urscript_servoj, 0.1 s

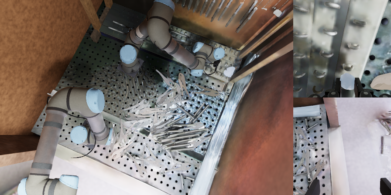R joints 25 -114 102 -89 -65 -63, 375 -535 554, 48 0 -88, 0 -100 0, 87. L joints 103 -65 106 -118 -83 -6, 469 588 142, -22 6 -97, 29 -95 -12, 23. Camera 380 -106 1586, -9 17 -98, 88 48 0
servoj([0.4356, -1.9915, 1.7730, -1.5526, -1.1314, -1.0997]) # right
rq_move(1) # right
servoj([1.7898, -1.1306, 1.8452, -2.0578, -1.4535, -0.1078]) # left
rq_move(189) # left

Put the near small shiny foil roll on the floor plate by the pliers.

servoj([1.6805, -1.0380, 1.7037, -1.9974, -1.3836, -0.1557]) # left
rq_move(255) # left
